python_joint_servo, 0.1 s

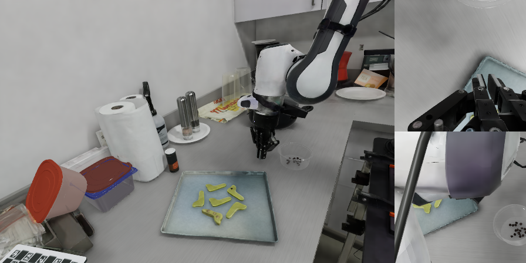R joints -29 23 28 -143 -22 166 -37, 477 51 83, 6 9 -99, -83 56 1, 12. Camera 251 594 488, 60 -66 -45, -77 -62 -13
arm.servo_j([-0.507, 0.397, 0.493, -2.491, -0.380, 2.894, -0.649])
arm.gripper.move(0.012)

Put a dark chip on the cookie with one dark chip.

arm.servo_j([-0.772, 0.307, 0.644, -2.632, -0.264, 2.956, -0.835])
